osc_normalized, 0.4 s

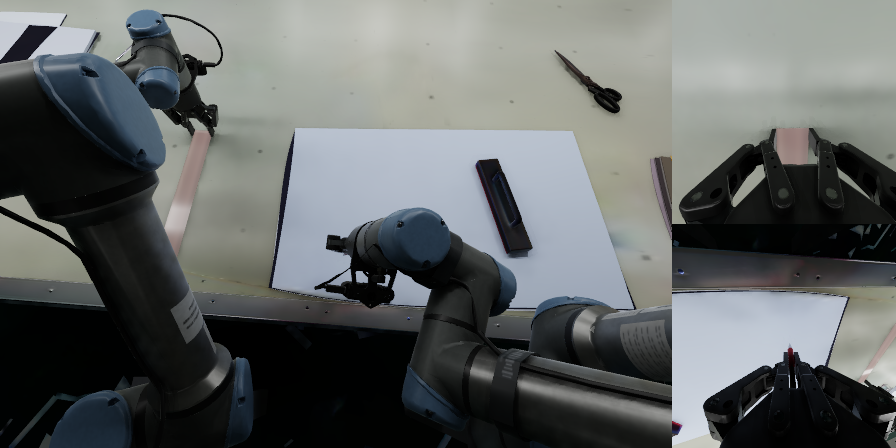R 325 -24 102, 31 23 -92, 4 97 25, 10. L 709 387 15, 0 1 -100, -5 -100 -1, 51. Camera 74 2 748, 43 0 -90, 1 -100 0

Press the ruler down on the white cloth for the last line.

[0.000, 0.000, 0.000, 0.000, 0.000, 0.000, 1.00, -0.001, 0.003, -0.023, 0.000, 0.000, 0.000, 0.07]
